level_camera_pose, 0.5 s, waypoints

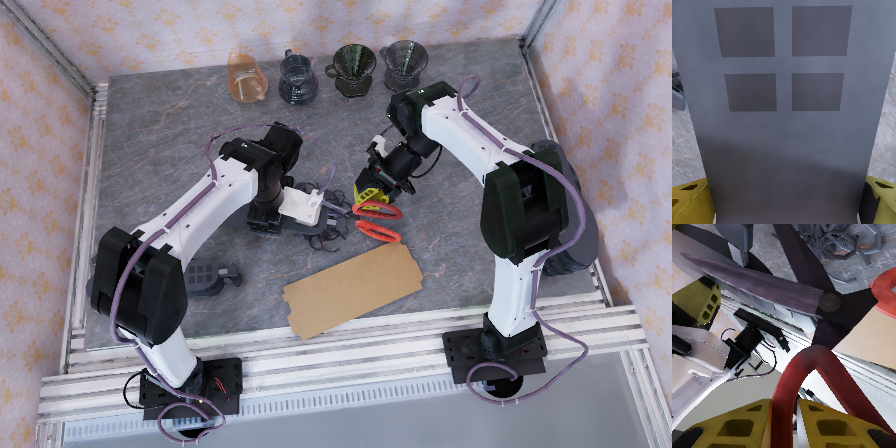R 40 731 300, -66 56 -49, 73 62 -29, 10. L -137 791 302, 0 100 5, -19 5 -98, 66. Camera 878, -2 94 33, 100 2 0
R510683325434556451573562471010 L466698326500600505481505402066

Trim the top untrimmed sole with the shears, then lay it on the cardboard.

R511683325434558453573563474000 L467699324498600500484500401025
